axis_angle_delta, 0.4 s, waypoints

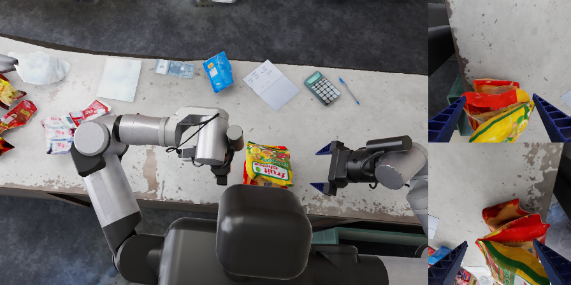R 293 -252 164, 15 36 -92, -98 16 -9, 96. L 289 36 183, 6 -9 -99, 100 4 6, 99. Camera 36 58 1116, 32 2 -95, 8 -100 1

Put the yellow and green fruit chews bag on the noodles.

right position: 0.0 -1.0 0.5; gripper: 10.3
left position: 0.1 0.9 0.5; rotation: -0.16 -0.12 0.98 0.1; gripper: 10.3
